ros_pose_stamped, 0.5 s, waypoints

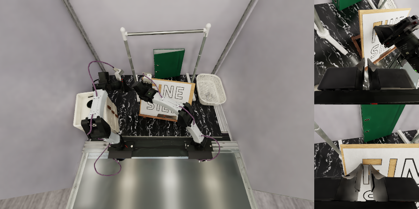R 422 76 256, 95 -17 -27, -18 -98 -1, 17. L 364 219 280, 52 -73 -45, -57 -69 45, 4. Camera -175 0 959, 51 2 -86, 0 -100 -2
right_pose: {position: {x: 0.4219, y: 0.0758, z: 0.2560}, orientation: {x: 0.794, y: -0.075, z: 0.602, w: 0.052}}
right_gripper: {position: 0.0166}
left_pose: {position: {x: 0.3643, y: 0.2194, z: 0.2802}, orientation: {x: 0.834, y: -0.179, z: 0.385, w: 0.354}}
left_gripper: {position: 0.0039}

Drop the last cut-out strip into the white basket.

right_pose: {position: {x: 0.4217, y: 0.0763, z: 0.2551}, orientation: {x: 0.795, y: -0.077, z: 0.599, w: 0.053}}
right_gripper: {position: 0.0142}
left_pose: {position: {x: 0.3633, y: 0.2185, z: 0.2798}, orientation: {x: 0.834, y: -0.179, z: 0.385, w: 0.354}}
left_gripper: {position: 0.0044}
